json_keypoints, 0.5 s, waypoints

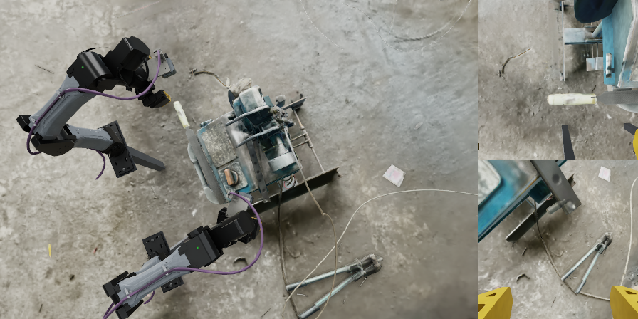R 349 -194 974, 51 4 -86, 67 -64 37, 59. L 279 275 1031, 47 -1 -88, -1 -100 1, 93. Camera 356 -130 1962, 5 11 -99, 91 -41 0
{"right": {"points": [288.1, -198.5, 1077.0, 322.5, -168.6, 959.1, 375.4, -219.5, 988.1]}, "left": {"points": [222.6, 276.3, 1137.1, 279.0, 218.7, 1031.7, 279.7, 331.7, 1030.9]}}

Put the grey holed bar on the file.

{"right": {"points": [328.5, -164.6, 1049.3, 366.0, -151.0, 931.4, 420.3, -166.6, 965.3]}}
